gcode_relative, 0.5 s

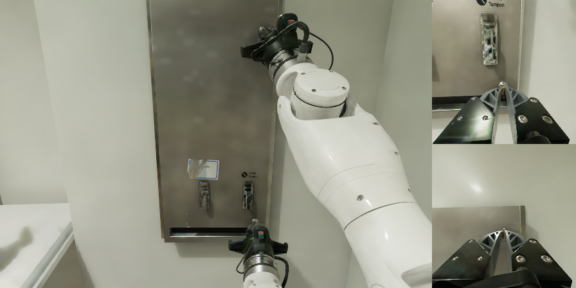R 785 -70 597, 88 15 45, 13 -99 6, 3. L 790 -70 84, 100 -9 -1, -9 -100 0, 4. Camera 84 41 550, 96 0 -30, 0 -100 0

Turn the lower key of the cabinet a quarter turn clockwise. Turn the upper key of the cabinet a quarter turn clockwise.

T1 G91 G1 X-0.3 Y0.1 Z0.1 A52.1 B-3.6 C26.4 S2.1
T2 G91 G1 X-0.7 Y-0.2 Z1.0 A59.2 B-4.6 C-2.5 S0.1
